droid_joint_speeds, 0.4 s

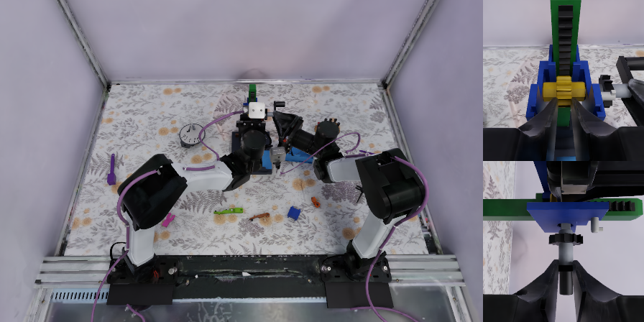R joints 18 100 40 58 -40 -91, 420 -87 193, 54 84 -3, 2 2 100, 16. L joints -52 110 64 42 -51 -4, 411 -13 201, 100 -3 -1, -3 -100 1, 15. Camera -192 20 958, 51 0 -86, -1 -100 0

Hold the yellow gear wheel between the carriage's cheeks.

[-0.01, -0.01, 0.01, -0.03, -0.02, -0.03, 1.00, 0.00, 0.00, 0.00, 0.00, 0.00, 0.00, 1.00]
